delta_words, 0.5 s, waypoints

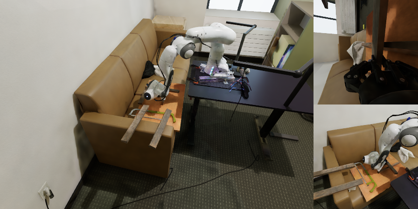R 53 1083 1390, 39 43 82, -8 90 -43, 24. Camera 1197, 0 68 73, 100 0 0

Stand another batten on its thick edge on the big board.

R left 4 up 43 away 4 tipnear 15 cw 4 tipleft 4 close 24
